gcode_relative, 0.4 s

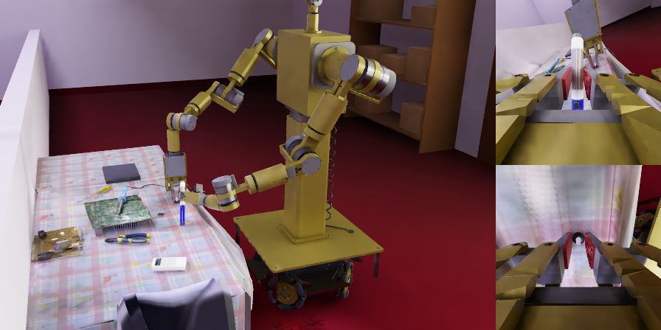R 526 -166 21, 0 -1 -100, -100 9 0, 19. L 540 54 126, 22 -94 -26, -92 -12 -36, 18. Base. Camera 918 1823 907, -32 -88 -34, -94 34 0

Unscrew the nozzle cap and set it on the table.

T1 G91 G1 X0.3 Y-0.2 Z-2.8 A-0.1 B0.1 C0.0 S0.0
T2 G91 G1 X0.0 Y0.0 Z0.0 A0.0 B0.0 C0.0 S0.0
